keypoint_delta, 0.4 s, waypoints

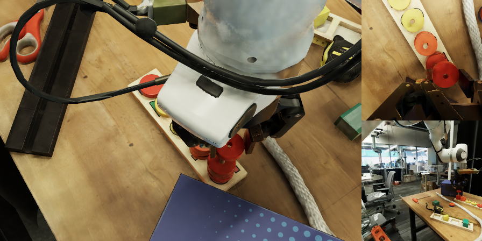R 61 481 222, 1 100 1, 99 -1 11, 36. Camera 571, 0 88 47, 100 0 0

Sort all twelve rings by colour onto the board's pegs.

R499509497534500504464501495
